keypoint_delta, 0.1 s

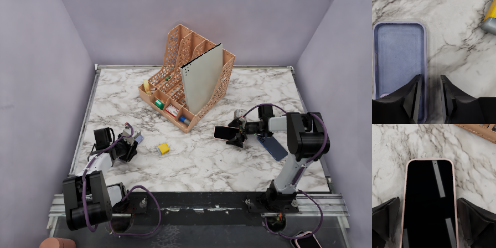R 213 937 490, -90 41 16, 17 -1 99, 84. L -235 935 404, 44 69 58, 79 1 -62, 26. Camera 958, 1 87 50, 100 -1 0

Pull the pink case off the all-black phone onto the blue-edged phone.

R501502499500500495502501504 L500500500504500497496500503
